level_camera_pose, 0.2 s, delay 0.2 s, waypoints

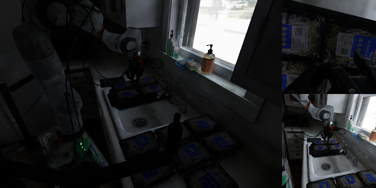R -40 487 941, 1 100 1, -82 1 -58, 37. Camera 673, 0 53 85, 100 0 0
R490622485501600501418501442037

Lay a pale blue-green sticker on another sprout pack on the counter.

R482623503500600499415499448037
